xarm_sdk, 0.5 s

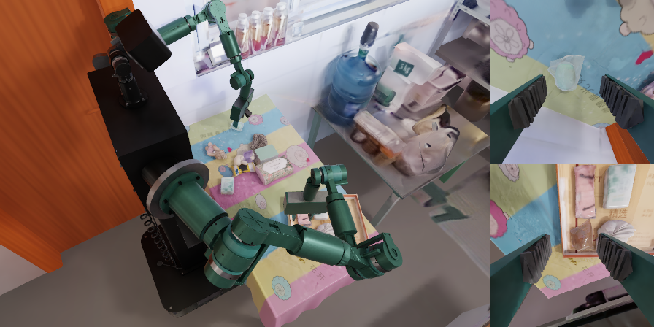R 359 -275 142, 2 3 -100, 90 -44 1, 54. L 399 332 77, -11 13 -98, -79 -62 1, 62. Camera -75 -649 1230, 27 52 -81, 89 -46 0
right.set_servo_cartesian([359.2, -275.1, 141.6, 179.6, -2.3, 64.2])
right.set_gripper_position(577)
left.set_servo_cartesian([398.9, 331.7, 76.9, 179.6, 10.0, -51.9])
left.set_gripper_position(662)

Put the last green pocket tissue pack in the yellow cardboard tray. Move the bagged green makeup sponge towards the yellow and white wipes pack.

right.set_servo_cartesian([358.4, -276.9, 139.5, 179.5, -2.0, 63.9])
right.set_gripper_position(582)
left.set_servo_cartesian([405.9, 345.6, 77.0, 179.8, 10.7, -48.4])
left.set_gripper_position(666)
